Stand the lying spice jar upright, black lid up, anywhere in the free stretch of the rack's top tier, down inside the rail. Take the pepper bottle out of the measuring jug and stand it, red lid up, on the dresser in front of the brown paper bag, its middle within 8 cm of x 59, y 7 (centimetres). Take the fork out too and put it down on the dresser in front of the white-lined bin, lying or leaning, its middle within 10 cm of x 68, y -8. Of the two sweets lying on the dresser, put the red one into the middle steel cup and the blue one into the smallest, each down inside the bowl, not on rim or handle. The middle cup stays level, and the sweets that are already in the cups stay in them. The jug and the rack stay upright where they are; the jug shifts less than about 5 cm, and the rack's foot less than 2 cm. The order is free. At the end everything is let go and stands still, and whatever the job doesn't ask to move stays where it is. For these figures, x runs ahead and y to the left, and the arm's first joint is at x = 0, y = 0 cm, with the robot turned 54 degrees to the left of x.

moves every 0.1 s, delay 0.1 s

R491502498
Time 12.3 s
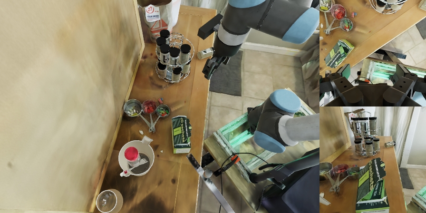C563 R550644364499600503572499570085

R481505496
R461511492500496500500
R448515489500491499500
R436518485499484499500
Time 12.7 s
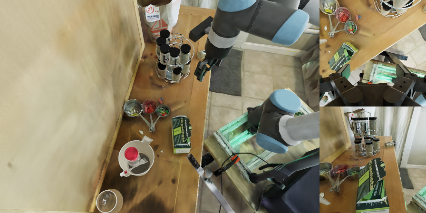C563 R541647363498600503570499572085

R433518484499479499500
R432518481499475499500
R433518479499474499500
R434518474499475499500
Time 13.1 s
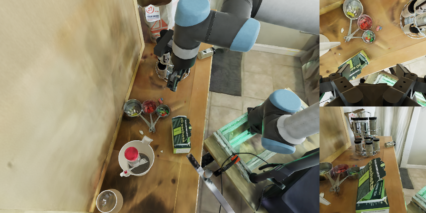C563 R516653357499600501549499587085

R435518472499476499500
R438518465499481499500
R441518461499486499500
R448518453500493499500
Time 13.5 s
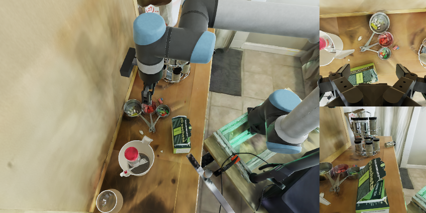C563 R492659347499600500523500597085

R453518449
R465518442
R473518438
R489520435
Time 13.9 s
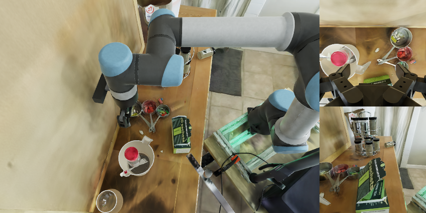C563 R475665329500600500519500598085

R499523435
R509527446
R512530458
R509528478
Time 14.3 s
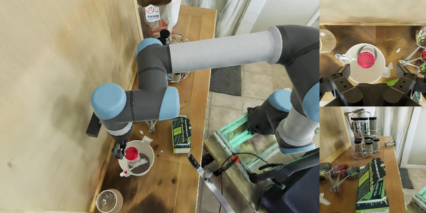C563 R474672307500600500519500598085

R505524490
R502514498
R502508499
R502504499
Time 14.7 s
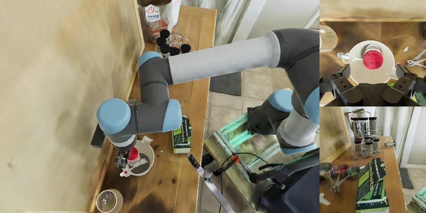C563 R475679304499600500519500598085

R502504499
R502503500
R501502500
hold
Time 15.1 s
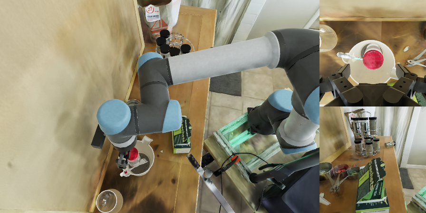C563 R475679303500600500518500598085

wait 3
R500508500500500500492
R500515500500500500492
R500524500500500500482
R499527500500500500489
R499526500500500500490
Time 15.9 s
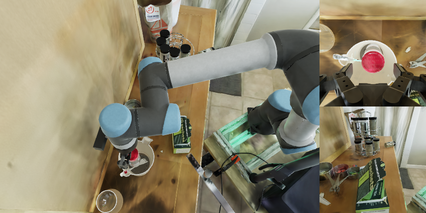C563 R475685303500600500518500598071

R499521500
R500516500
R499514500
R499508500
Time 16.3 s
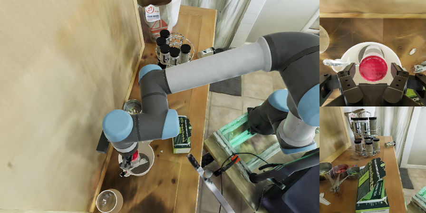C563 R475693303500600500518500598066

R499503500
R500500500500500500460
R500500500500501500460
R500500500500501500460
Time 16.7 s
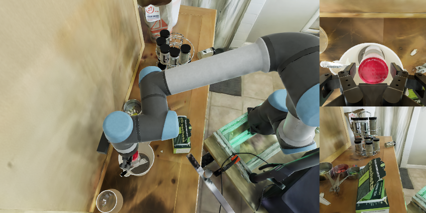C563 R475694303500600500519500598057

R500500500500500500460
R500500500500500500460
R500500500500500500460
R500489500500500500460
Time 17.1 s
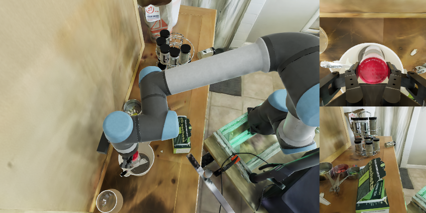C563 R475694303500600500519500598048

R500479500
R500458500
R499444500
R499431500500499501490
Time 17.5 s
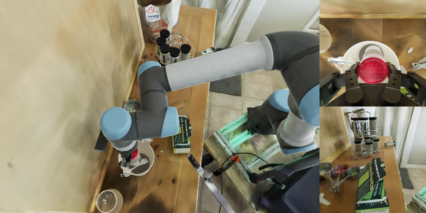C563 R475686303501600500519499598048

R499428500499498501490
R495433506499493501490
R491440511500489501490
R490450531500483501490
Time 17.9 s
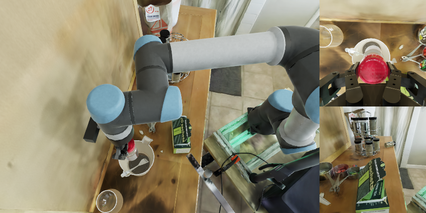C563 R474662304501600500513500599048

R491455546500481501490
R497458562500477501490
R502458564500475501490
R509459567500472501490
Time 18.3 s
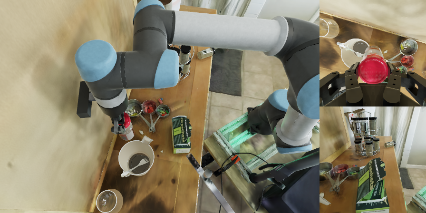C563 R473647321501600500488500599048

R511459567500471501490
R515460567500469501490
R516461567500468501490
R519464567500467501490
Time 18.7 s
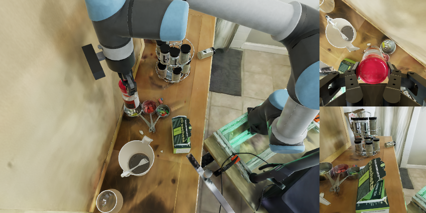C563 R477634345501600500451501587048

R519466567500466501490
R522469567500465501490
R522470568500464501490
R525474568500463501490
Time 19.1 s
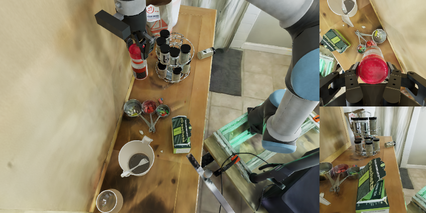C563 R485624369501600499419501558048

R525477568500463501490
R527482568501463501490
R527484568501463501490
R529490568501462501490
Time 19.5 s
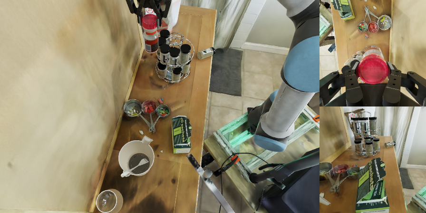C563 R495617394501600500401501514048

R530495568500462501490
R531502567500462501490
R531507566500463500490
R531516564500463500490
